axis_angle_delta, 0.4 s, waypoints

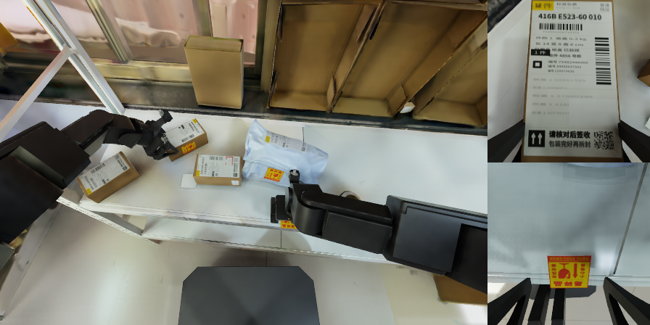R 392 -111 29, 1 0 -100, -6 -100 0, 76. L 638 269 45, 30 -46 -83, -83 -55 0, 71. Base. Camera 218 24 651, 50 0 -87, -1 -100 0

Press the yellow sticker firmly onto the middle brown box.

right gripper: 7.6
left position: -0.1 0.7 -0.2; rotation: 0.60 0.48 0.64 1.0; gripper: 10.0
base: 0.0 0.0 0.0
